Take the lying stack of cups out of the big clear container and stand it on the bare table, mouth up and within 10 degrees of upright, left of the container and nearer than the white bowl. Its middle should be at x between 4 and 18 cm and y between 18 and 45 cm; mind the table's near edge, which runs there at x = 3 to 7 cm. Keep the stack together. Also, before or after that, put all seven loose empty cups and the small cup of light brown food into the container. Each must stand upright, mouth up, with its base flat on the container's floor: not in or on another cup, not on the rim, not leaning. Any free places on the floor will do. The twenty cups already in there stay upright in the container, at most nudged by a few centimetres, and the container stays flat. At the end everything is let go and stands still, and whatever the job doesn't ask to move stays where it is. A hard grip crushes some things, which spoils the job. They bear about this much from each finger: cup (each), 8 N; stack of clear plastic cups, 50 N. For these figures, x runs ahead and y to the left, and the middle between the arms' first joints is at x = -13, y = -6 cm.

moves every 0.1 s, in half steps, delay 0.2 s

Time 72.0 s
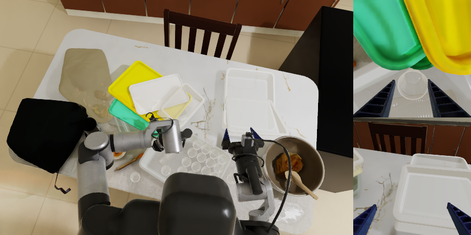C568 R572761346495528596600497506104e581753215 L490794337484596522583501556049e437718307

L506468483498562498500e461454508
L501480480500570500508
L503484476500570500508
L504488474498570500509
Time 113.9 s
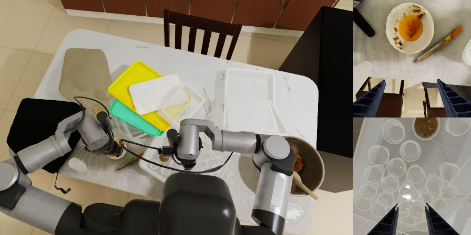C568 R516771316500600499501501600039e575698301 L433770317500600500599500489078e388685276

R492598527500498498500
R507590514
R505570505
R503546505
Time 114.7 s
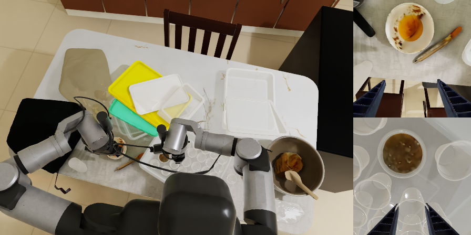C568 R508796326500600500493500600042e561709300 L433770317500600500599500489078e388685276

hold
hold
hold
R500488498
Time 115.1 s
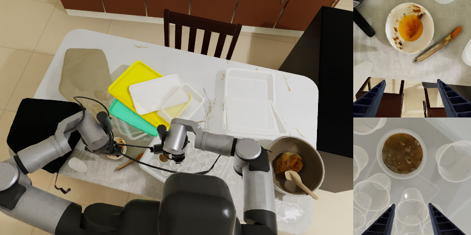C568 R508797326500600500492500600050e562709300 L433770317500600500599500489078e388685276

R500474500
R511440496
R521416490500502502500
R560436473501510513500
R597464452501516523500
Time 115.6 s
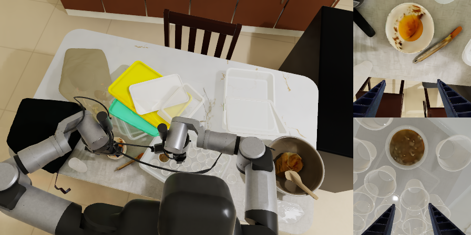C568 R510789325501600499493501600050e567706300 L433770317500600500599500489078e388685276

R619492437498520526505
R612500433500522529505e674512394
R615506434502524529506e662502365
R613506435504524530500
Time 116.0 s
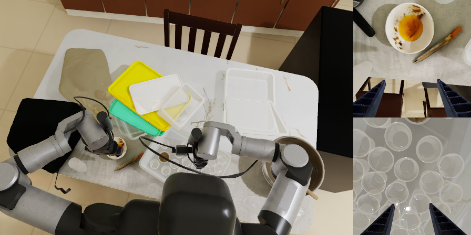C568 R530783316484599501506500600053e596701290 L433770317500600500599500489078e388685276

R605504442504520526500
R597504444503518521500
R577504458503514513500
R561504467501508506500
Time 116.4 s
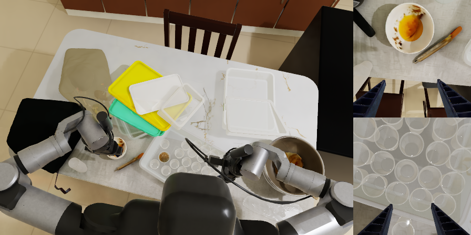C568 R553784304465593508522500598058e622695262 L433770317500600500599500489078e388685276

R538500478
R528502486
R512500494
R505500497
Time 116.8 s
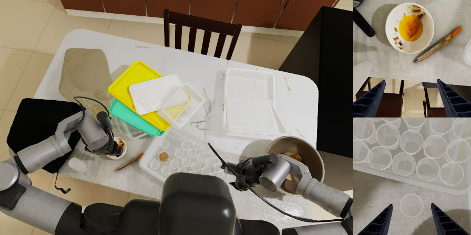C568 R564784298461591510526500596058e627686248 L433770317500600500599500489078e388685276

hold
hold
R502514500500500500496
R502530500
R498550498
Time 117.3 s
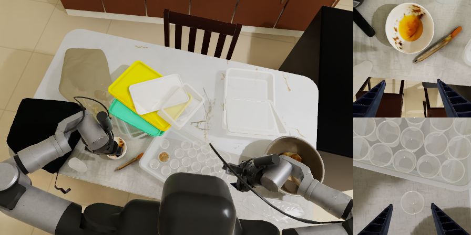C568 R565785298461592510527500596057e627686248 L433770317500600500599500489078e388685276

R498562498
R500548498498502500495
R500532498500502500495
R500514500500500500495
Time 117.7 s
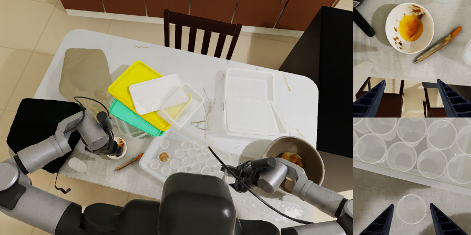C568 R565794298461592510526500596053e627692249 L433770317500600500599500489078e388685276

R501504496498500502495
R500500500500500500495
R500500502502500500495
R498500500500500500495
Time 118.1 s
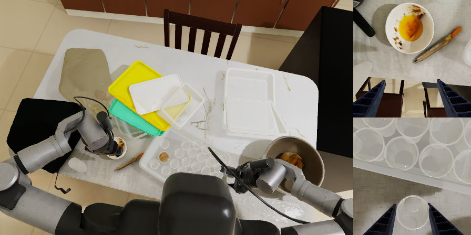C568 R565797298461591510527501596046e627694250 L433770317500600500599500489078e388685276

R500500498500500500495
R500500500500500500495
hold
hold
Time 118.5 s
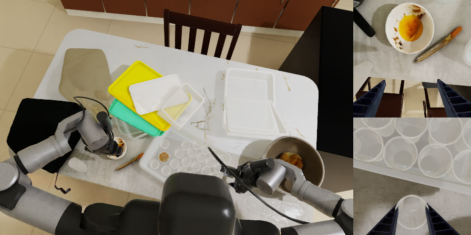C568 R565797298461591511527500596040e627694250 L433770317500600500599500489078e388685276

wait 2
R500486502500500500495
R499474504500500500508
R501444513
R500420518
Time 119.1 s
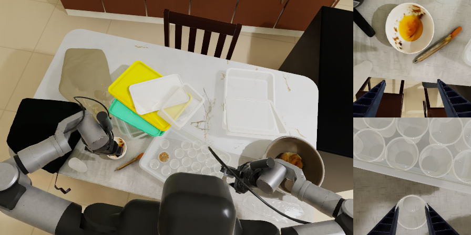C568 R565796298461592510527501596039e627693250 L433770317500600500599500489078e388685276

R477406540
R455404555502502500500
R424432573504506501500
R405464583504508499500
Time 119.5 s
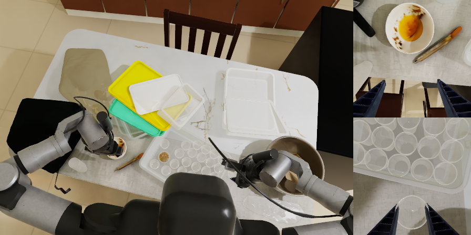C568 R563780302461592509529502596039e626687252 L433770317500600500599500489078e388685276

R394484580502506500500
R394492578502506500500e434568602
R392500570502508500500e421562595
R388498569502508502500
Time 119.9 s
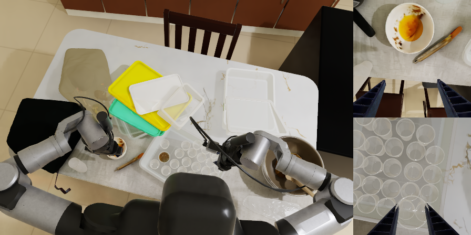C568 R543773318462592513534501594039e617696270 L433770317500600500599500489078e388685276

R386498560500508500500
R385500556500508500500
R389522547502506500500
R398542544500506500500
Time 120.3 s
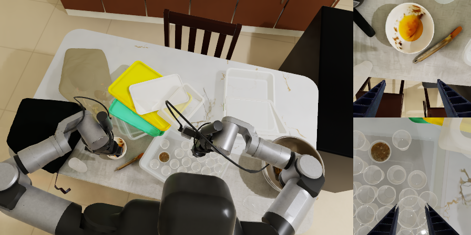C568 R519773331463591515540501592039e599706288 L433770317500600500599500489078e388685276

R441570524
R483586513e467556491
R502584500e486554482
R497564495
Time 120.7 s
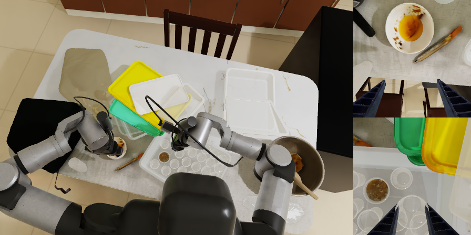C568 R503784338463591517542500591039e582712295 L433770317500600500599500489078e388685276

R500540500
R500528498
R500514500500502500514
R502508500500502500511
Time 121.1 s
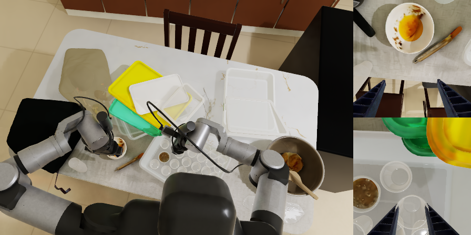C568 R503795338463591517543501590039e580719293 L433770317500600500599500489078e388685276

R498502500500500500505
hold
hold
hold
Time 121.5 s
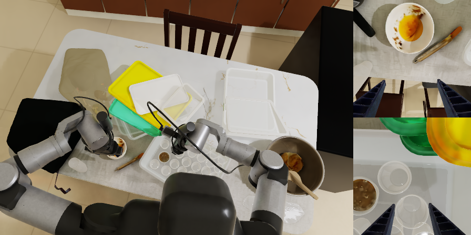C568 R503797338463591517543501590050e580720293 L433770317500600500599500489078e388685276

hold
R500486500
R500472500
R503436495
R509408486500500498500
R526398457498498491516
